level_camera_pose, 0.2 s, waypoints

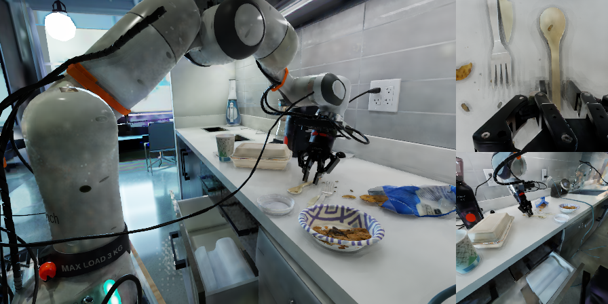R 253 275 718, -36 87 -34, -69 0 72, 28. Camera 290, -1 24 97, 100 4 0
R563569429464587466431500572028

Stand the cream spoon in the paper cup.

R563569430464587466430500572000
